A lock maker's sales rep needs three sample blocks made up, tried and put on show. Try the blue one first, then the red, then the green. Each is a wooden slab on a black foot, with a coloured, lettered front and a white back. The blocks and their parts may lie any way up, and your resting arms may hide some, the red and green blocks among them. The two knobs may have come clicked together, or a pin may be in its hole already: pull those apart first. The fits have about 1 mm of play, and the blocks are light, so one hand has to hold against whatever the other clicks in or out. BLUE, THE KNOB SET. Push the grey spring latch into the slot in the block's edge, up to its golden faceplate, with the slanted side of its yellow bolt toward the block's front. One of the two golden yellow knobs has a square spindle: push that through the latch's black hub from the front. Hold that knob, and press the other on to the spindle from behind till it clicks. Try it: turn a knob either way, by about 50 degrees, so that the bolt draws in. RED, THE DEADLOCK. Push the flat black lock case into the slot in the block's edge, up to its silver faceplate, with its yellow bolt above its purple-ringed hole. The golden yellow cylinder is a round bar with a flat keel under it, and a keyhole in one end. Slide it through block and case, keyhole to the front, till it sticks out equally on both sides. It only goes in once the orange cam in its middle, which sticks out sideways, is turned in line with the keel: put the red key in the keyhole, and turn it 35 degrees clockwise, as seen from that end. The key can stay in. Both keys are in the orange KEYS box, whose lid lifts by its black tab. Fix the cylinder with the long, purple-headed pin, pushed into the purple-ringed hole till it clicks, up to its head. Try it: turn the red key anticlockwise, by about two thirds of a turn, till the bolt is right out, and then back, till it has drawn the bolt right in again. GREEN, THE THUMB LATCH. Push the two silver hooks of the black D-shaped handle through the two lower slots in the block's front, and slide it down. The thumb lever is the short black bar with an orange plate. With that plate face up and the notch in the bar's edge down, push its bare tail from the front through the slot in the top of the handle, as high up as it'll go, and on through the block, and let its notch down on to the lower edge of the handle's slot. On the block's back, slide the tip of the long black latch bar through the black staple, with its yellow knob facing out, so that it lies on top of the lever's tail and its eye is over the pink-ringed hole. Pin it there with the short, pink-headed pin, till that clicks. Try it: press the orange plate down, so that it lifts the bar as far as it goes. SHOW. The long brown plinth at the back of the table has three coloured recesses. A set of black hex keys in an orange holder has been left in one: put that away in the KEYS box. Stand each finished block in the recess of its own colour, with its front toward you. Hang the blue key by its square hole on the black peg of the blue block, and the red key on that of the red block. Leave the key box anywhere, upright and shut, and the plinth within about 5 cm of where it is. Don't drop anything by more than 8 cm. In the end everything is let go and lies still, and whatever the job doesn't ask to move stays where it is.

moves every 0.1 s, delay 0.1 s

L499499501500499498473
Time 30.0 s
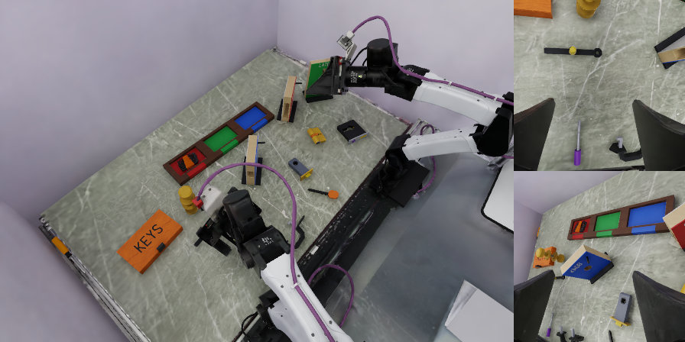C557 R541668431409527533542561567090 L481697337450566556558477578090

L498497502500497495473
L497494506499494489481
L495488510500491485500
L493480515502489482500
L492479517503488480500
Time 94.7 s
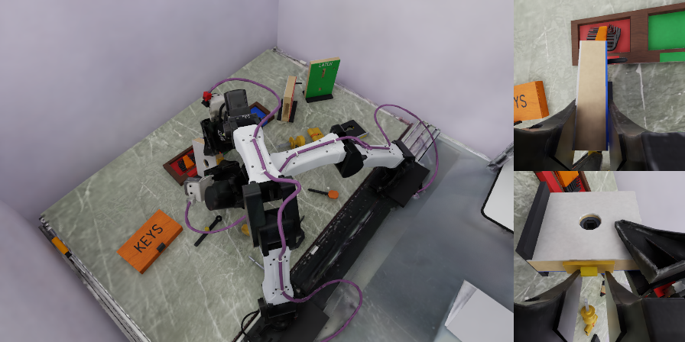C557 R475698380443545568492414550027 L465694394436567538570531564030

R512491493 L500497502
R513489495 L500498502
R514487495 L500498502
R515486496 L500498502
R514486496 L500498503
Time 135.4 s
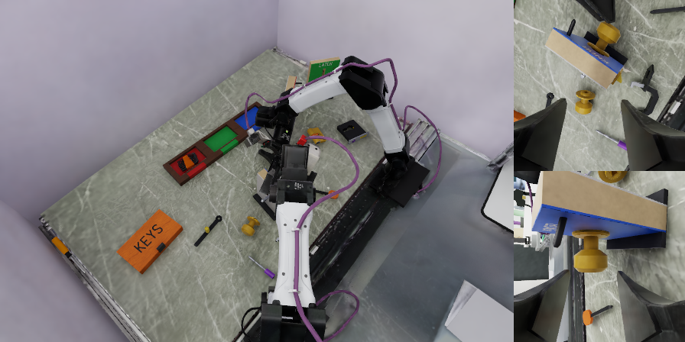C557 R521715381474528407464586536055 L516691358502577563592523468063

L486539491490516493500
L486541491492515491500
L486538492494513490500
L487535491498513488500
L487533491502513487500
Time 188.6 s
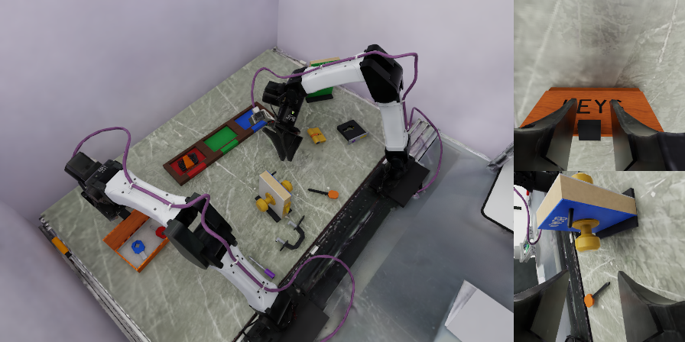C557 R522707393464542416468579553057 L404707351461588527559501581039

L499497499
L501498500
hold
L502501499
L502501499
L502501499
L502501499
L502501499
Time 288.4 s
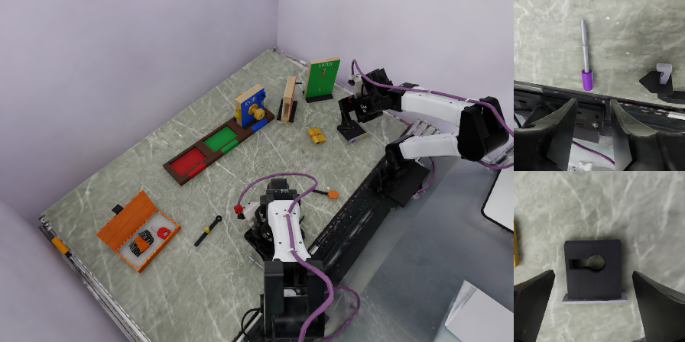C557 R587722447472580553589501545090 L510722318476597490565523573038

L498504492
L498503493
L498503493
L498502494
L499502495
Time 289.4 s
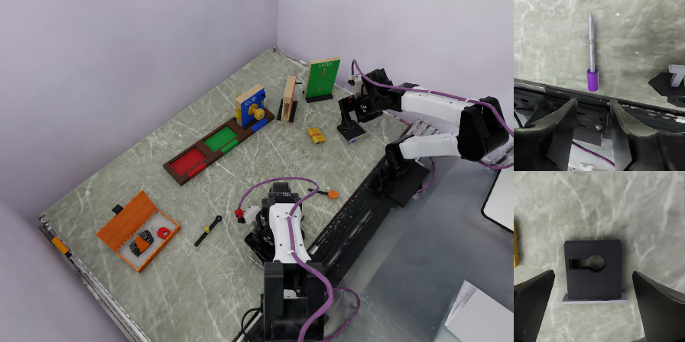C557 R587722447472580553589501545090 L510723316474596489563526573038

R499503502 L500503499499500499492
R499506503 L499507497499500499492
R497512506500499499500 L498514495500500499494
R496515507 L499518496
R496515508 L498518499
R496511509 L498515503503500498500
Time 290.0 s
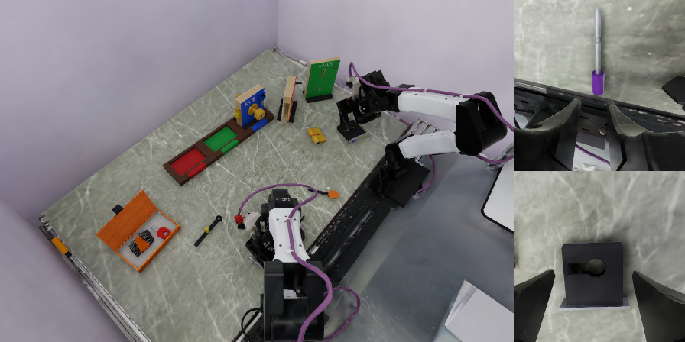C557 R587726448473581552589501545090 L510727312474595485563528572030

R496507509502498501500 L498512505504500498500
R496506508502498500500 L499511505503501498500
R496506507502497500500 L500510505503502498500
R497507506 L500509505503502498500
R497507505 L500509504502502498500
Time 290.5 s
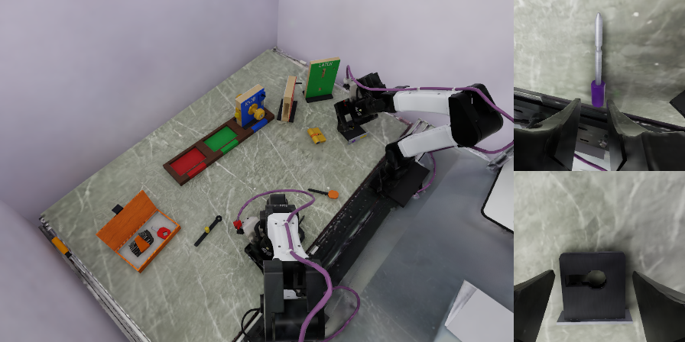C557 R585729450473581552589501546090 L509731311474596486563527573030

R497505505 L500507504502501498500
R498504504 L500506504
R499502503 L500504504
R499502502 L500503504
L501502504
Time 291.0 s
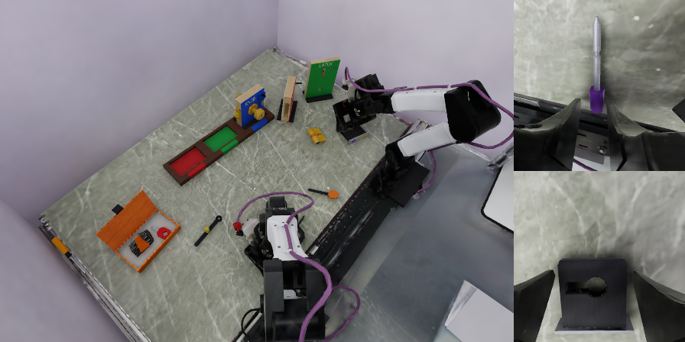C557 R585731451472580553589500546090 L509733311474596487563527573030

L501502504
L501502504
L501502504
L501502503
L501501502
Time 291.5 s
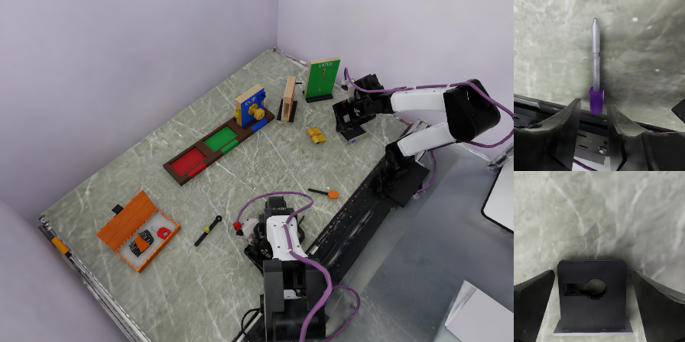C557 R585731451472580553588500547090 L509733312475596488564526573030

L501501501
L501501501
hold
hold
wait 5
R500500500500500500460 L501501501500500500470
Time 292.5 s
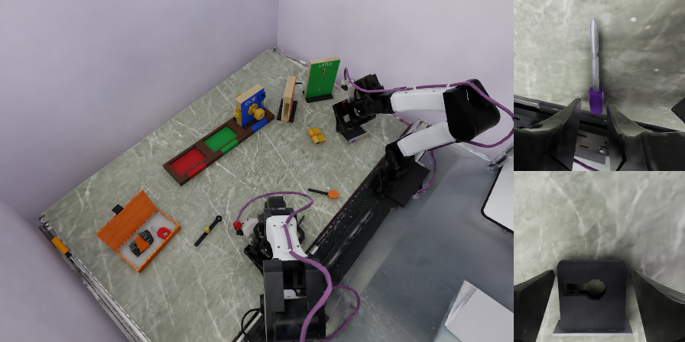C557 R585731451472580553588500548090 L509733312475596488564526572030

R500500500500500500460 L501501501500500500470
R500500500500500500460 L501500500500500500482
R500500499500500500460 L501500499500500500487
R500500499500500500460 L501500499500500500487
R500500500500500500460 L500500499500499500487
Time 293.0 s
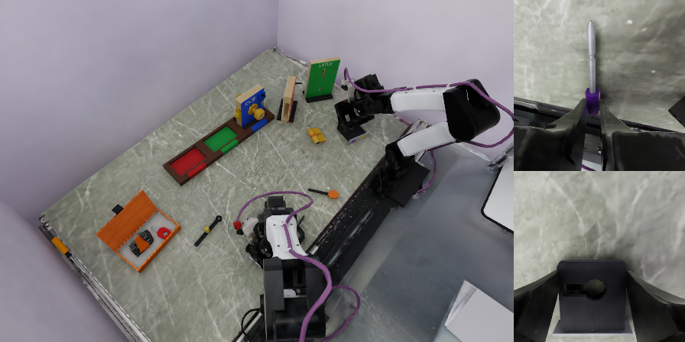C557 R585731451472580553588500548074 L509733312475596488564525572014

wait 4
R500496499 L500497500
R500493499 L500495500
R494482497498500500490 L500487504501499499490
R487471496 L499479508501499498490
R475464494497501500490 L496475520503498496490
R464461494497502501490 L492475532505497494490
R466467492497505500490 L491479534506498493490
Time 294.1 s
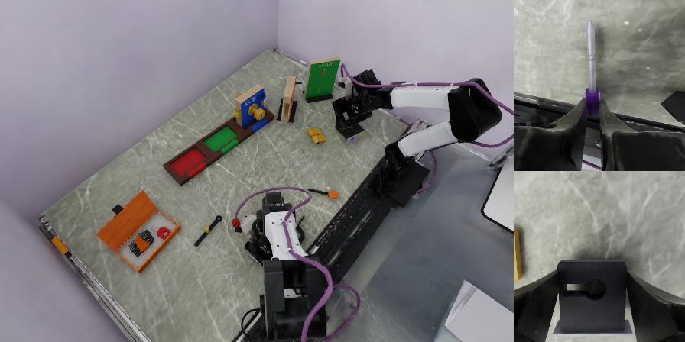C557 R580725450470582549586501550074 L508730315478597489562523575014

R468479489496507498490 L488487535505499492490
R469487486496509497490 L486491538506500492490
R467490485497509497490 L483494544508500492490
R464489485499509498490 L481497545510501493490
R463489485501509499490 L481499543511502494490
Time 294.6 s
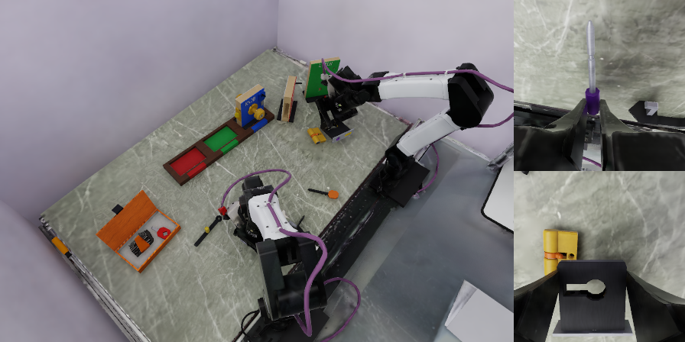C557 R565720443471585544586503551074 L504728326488599491559514580014

R463490484502509499490 L481500540511502495490
R464491482503509500490 L485501533510503497490
R465491481504509501490 L489503526508503498490
R466491480505509501490 L491503522507503499490
R467493479506509502490 L493503517506503500490
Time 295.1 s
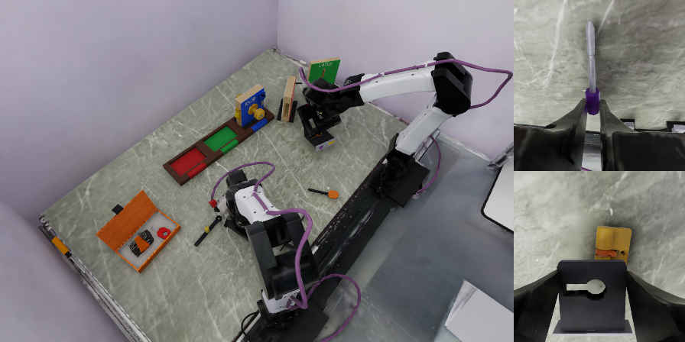C557 R550721433473586544587502549074 L499731334493600498558506581014

R468496478507508502490 L494502514505502500490
R470498478507508502490 L495501512505502501490
R472502478508507503490 L496501509503502500490
R475503481508507503490 L496502507
R479503485508506504490 L497503504
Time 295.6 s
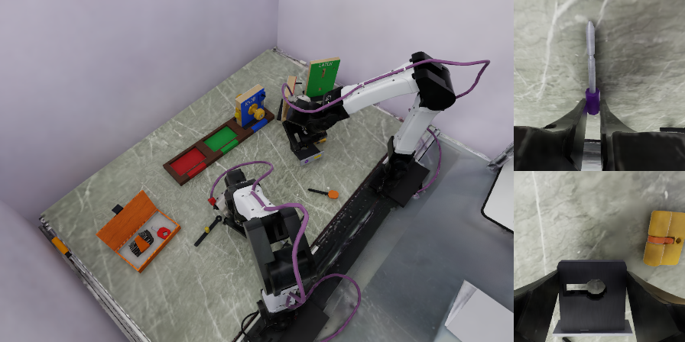C557 R538724421474584547588501548074 L498733337493600501559503581014

R481499492507506505490 L497502504
R482498497507506506490 L497502504
R483498500506505506490 L498502504
R485499500506504505490 L498502503
R487499500506503504490 L498502503
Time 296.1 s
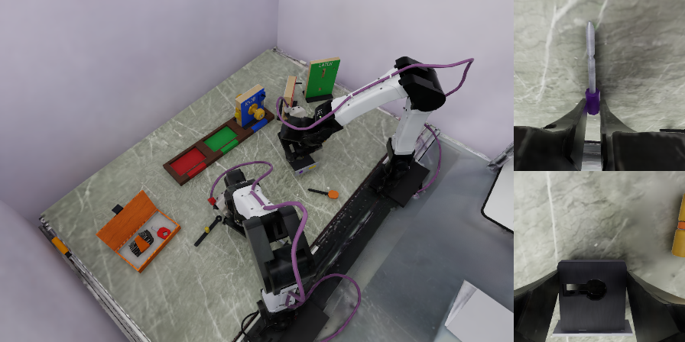C557 R534729416475583550589500545074 L498733338493600501559503581014

R489499502505503504490 L498502503
R491499503505503503490 L499501502
R493498505505503503490 L499501502
R496499505505502502490 L499501502
R497500505505502501490 L499501502
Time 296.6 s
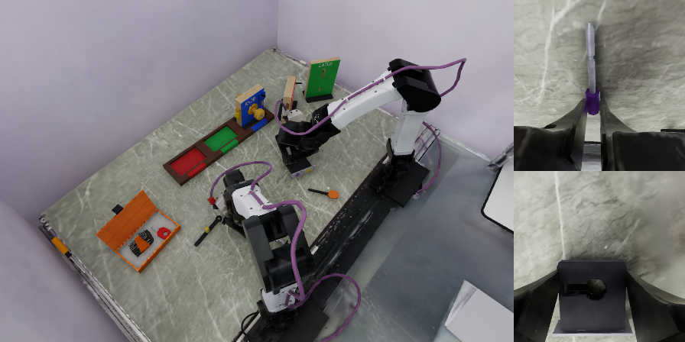C557 R532731415473582550590502544074 L497734338494600502560503580014

R499501505505502500490 L499501502
R501502505505502499490 L499501503
R501502504504502499490 L499501503
R502502504504502499490 L499501502
R502502503504502499490 L499501503
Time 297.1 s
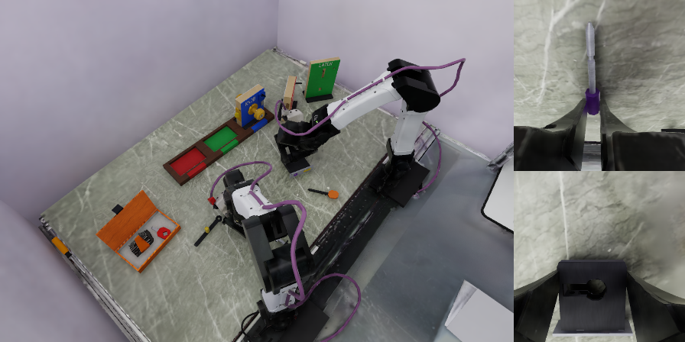C557 R531731415472581551590503544074 L497734338494600502561502580014

R502502503504502499490 L499501502
R502502503504502499490 L499501502
R502502503503501499490 L499501503
R502502503 L499501503
R502501503 L499501503
R502501503 L499501503
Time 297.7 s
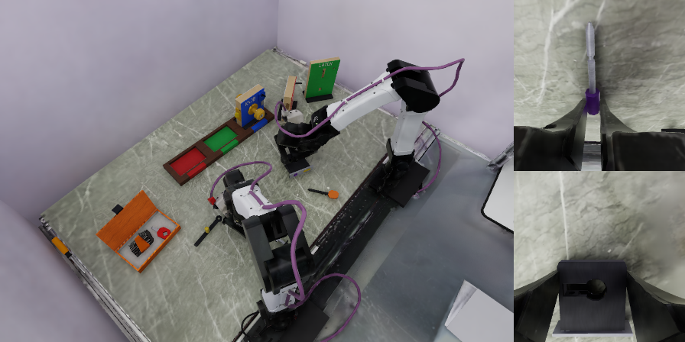C557 R531731415472580553590502544074 L497734338494600502561502579014

R502501503 L499501503
R502501502 L499501503
R502501501 L499501502
R502501500 L499501503
R502501500 L499501503
R502501500 L499501503
R502501500 L499501503
R502501500 L499501502
L499501503
R502501500 L499501503
L499501503
L499501503
R501501500500500499516 L499501503501499501516
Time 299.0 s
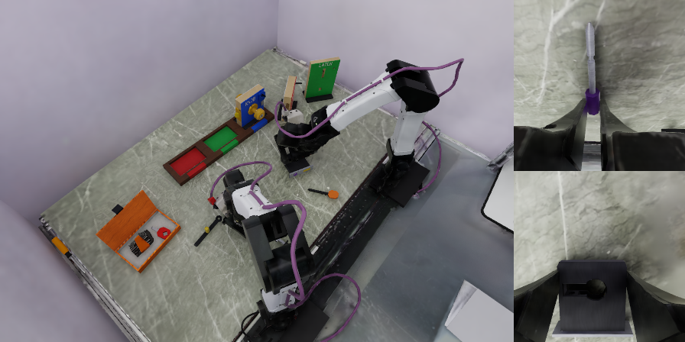C557 R531731416472579554590502543074 L497734338494600502561502579014

R501501500500500499516 L499501502501499501516
R501501500500500499515 L499501503501499501515
R498496499
R497495499 L500498499
R497495499 L500498499
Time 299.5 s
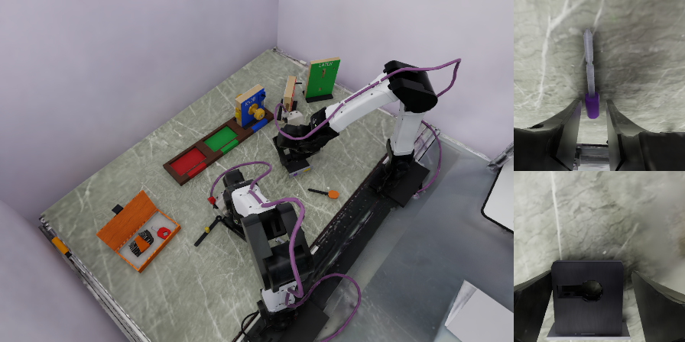C557 R532732416474579555590500543088 L497735339494600502561502579029

R497495499 L501498499
R497495499 L501498500
R497495499 L500498500
R497495499 L500497500
R497496499 L501498499
R497496499 L500498500
R497496499 L501498499
R497496499 L500498499
R497496499 L501498499
R496496499 L501498500
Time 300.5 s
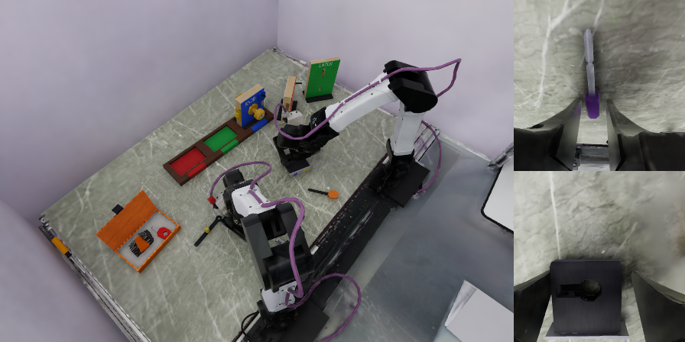C557 R532732416475580555590499543088 L497735339494600502561502580029

R496496499 L501498499
R496497499 L500498499
R497498499 L500498499
L501498499
L501498500
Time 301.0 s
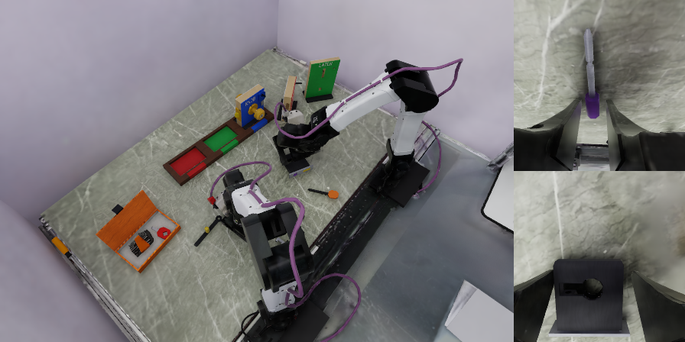C557 R532731416474580555590500543088 L497735339494600502561502580029

L501498500
L500498499
L500498499
R499498499 L500495500
R500495498 L500493501500501501500
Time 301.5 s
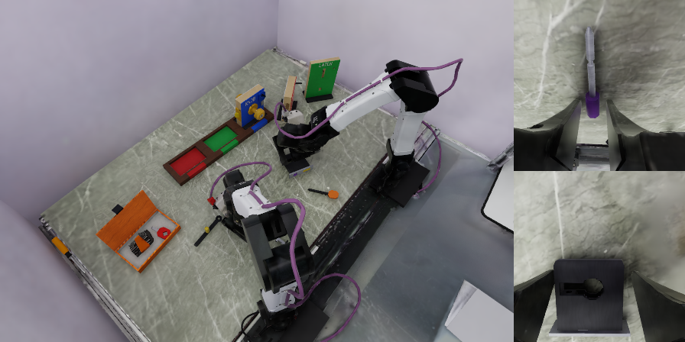C557 R532731416474580554590500543088 L497734338494600503560502580029

R505487494499501500500 L501484506502502501500
R511480491498502499500 L502476512504503501500
R524476487498504498500 L506470524508505500500
R536477484498506497500 L509466535512508499500
R538485487498506496500 L510472534511507498500
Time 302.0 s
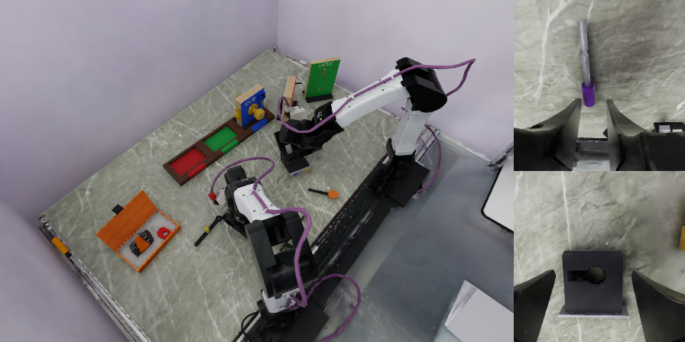C557 R533724414472580554591504542088 L498729341492599507562499579029

R547492491499508494500 L512477536512509498525
R554499495500510492500 L512480539513510498525
R559504495501510491500 L512482542514511498517
R559504498502510492500 L508484552516512500500
R557503500503510492500 L504487558516514501500
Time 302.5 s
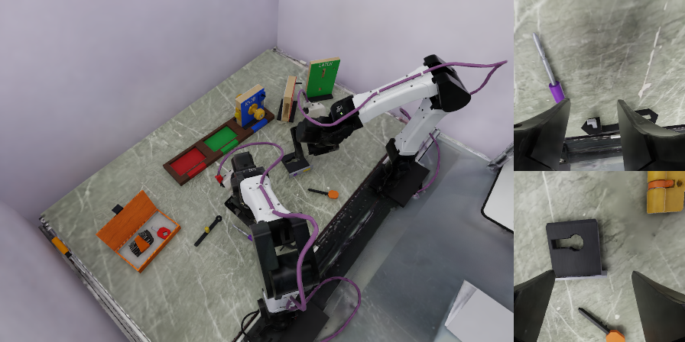C557 R544717409474581552594508534088 L502723352495598520568488573054

R555503504504510492500 L502491559515514502500
R547504505505509492500 L501494560515515503500
R540506507505507492500 L501494561516515504500
R534507507505506492500 L502493562516516505500
R527509508505504492500 L503492565517516505500
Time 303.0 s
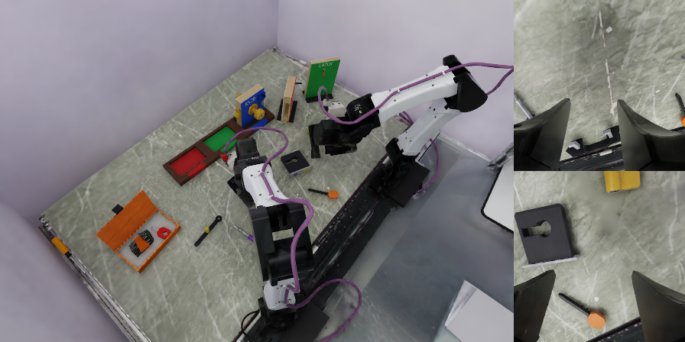C557 R557714407479582553596508526088 L503721369497594535577480561054

R522509507505503493500 L504492565518516506500
R518509507505502493500 L504491564518516506500
R516509507506501493500 L506491564518516506500
R515509507506500493500 L507490566519516506500
R515508507505500493500 L508490565518515506500
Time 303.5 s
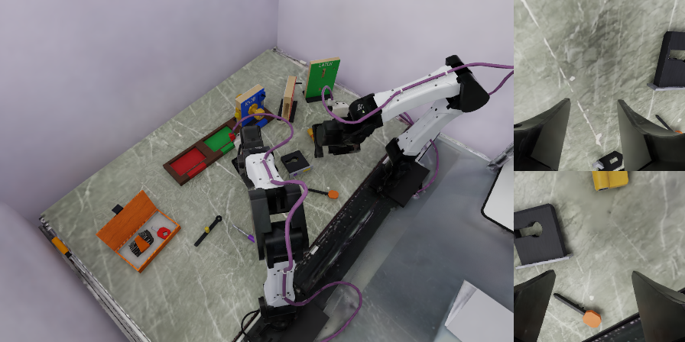C557 R559714407481582554597507523088 L504721387498587549586477546054

R513508506504500494500 L509490564519516507500
R509505505503500496500 L511488565519516507500
R504503503502500497500 L511488562519515507500
R502502501 L513487563520515507500
L514487563521516508500
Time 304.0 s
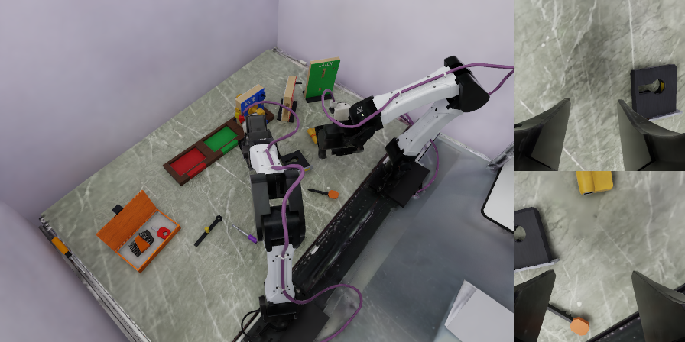C557 R563716409485581557597501523088 L507720405501579562593476530054

L514487560520515507500
L517486561521515508500
R498500499 L518485562521515508500
R498499499 L518485557520514508500
R498499499 L520484557521514508500
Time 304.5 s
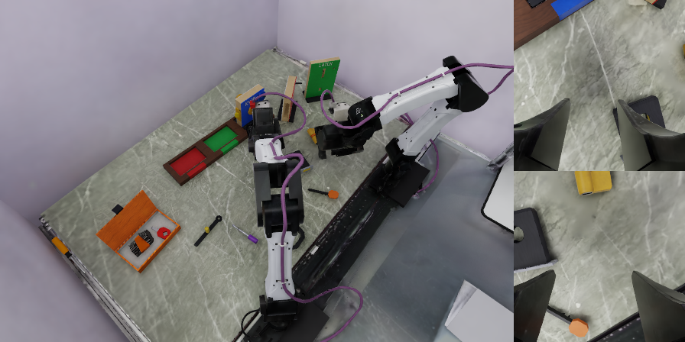C557 R563717409486581558597500523088 L512720422505568573597479513054

R498499499 L521484556522515508500
R498499499 L517484547519512507500
R498499499 L518484546519512507500
R499499499 L519483544519512507500
L516483539517510506500
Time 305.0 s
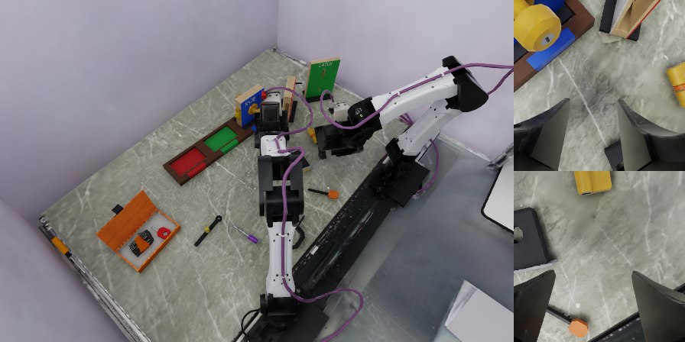C557 R563717409486581558597500523088 L517719435510557582599485499054

R499499499 L518484538517510506500
L518485534516509506500
R499499500 L517484534517509506500
R499499500 L517485532516509506500
L515486528515508505500
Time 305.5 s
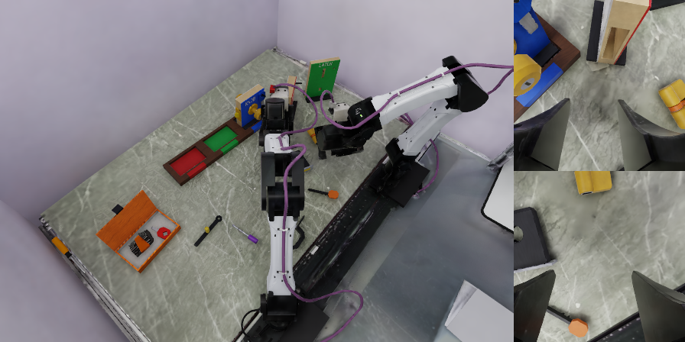C557 R563717409486581558597500523088 L522718443513548587599491490054

L514485526514507504500
L513485524513507504500
L512485523512506504500
L513485523512506504500
L513487521512506504500
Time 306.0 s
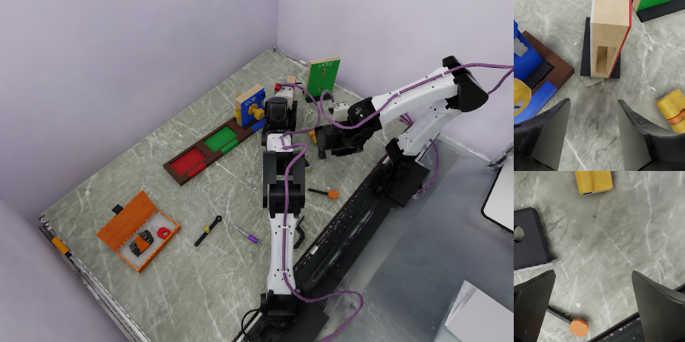C557 R563717409486581558597500523088 L524717447516542589599494485054

L512488519511506503500
L510489516509505503500
L508488515508504502500
L507488514508504502500
L507488514508504502500
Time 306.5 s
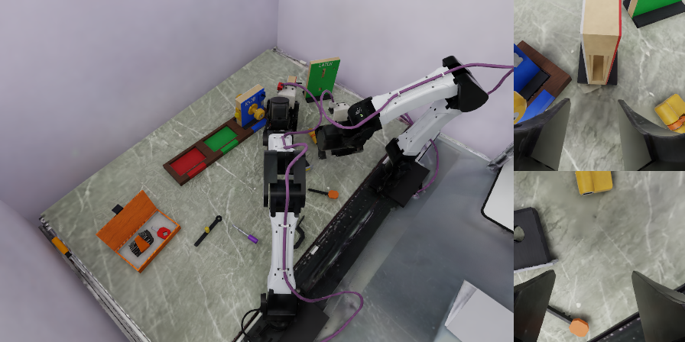C557 R563717409486581558597500523088 L526717449517540590599496483054

L507490513508504502500
L506491511507503501500
L505494506504502501500
L503496503
L500497502
